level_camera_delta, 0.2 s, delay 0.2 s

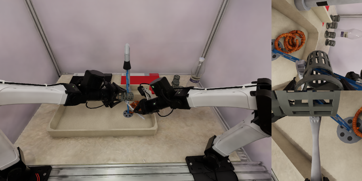R 18 505 422, -73 65 22, 65 56 51, 12. L -61 463 483, 71 51 49, 42 -86 29, 57. Camera 638, 2 66 75, 100 -2 0

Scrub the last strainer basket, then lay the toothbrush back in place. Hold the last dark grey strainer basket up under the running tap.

R505502506514493493488 L500501500500500500459
